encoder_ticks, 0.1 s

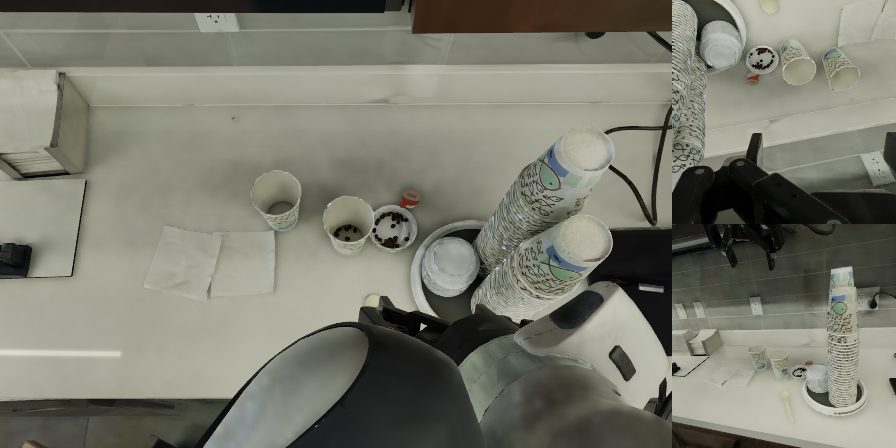R joints 2 -24 -34 -123 18 114 -56, 458 -208 469, 40 33 -85, -37 91 17, 84. Camera 331 -176 953, 32 16 -93, 42 -91 -1
2074,1772,1659,648,2252,3341,1415,84

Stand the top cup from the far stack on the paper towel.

2123,1825,1562,716,2373,3333,1288,84
